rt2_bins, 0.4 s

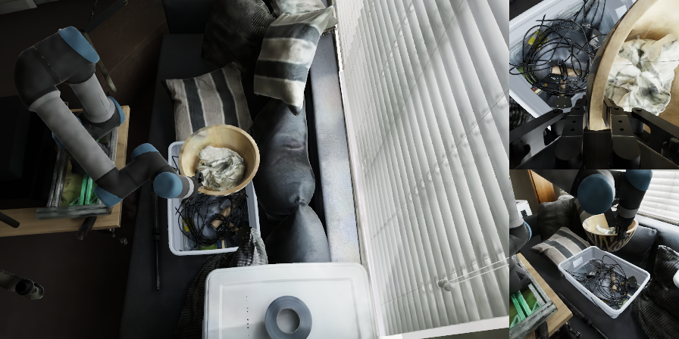R 476 -237 462, 20 35 -91, 48 78 41, 15. Camera 649 -805 1712, 3 45 -89, 100 -8 -1

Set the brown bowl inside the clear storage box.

0 101 128 43 129 128 139 255
